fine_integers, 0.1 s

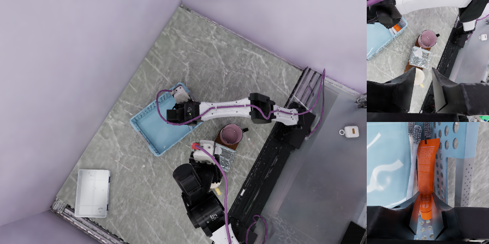R 427 -115 30, 30 -40 -87, -46 -86 23, 22. L 261 59 354, 10 -77 -62, -87 -38 33, 34. Camera 337 130 1233, 8 -15 -99, -86 -50 1
42748,-11508,3048,26868,-5970,5601,2166,26085,5894,35436,20454,-11258,6630,3448

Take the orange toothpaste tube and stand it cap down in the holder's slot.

43585,-11405,6201,25743,-5426,8332,0,26061,5877,35450,20435,-11255,6615,3448
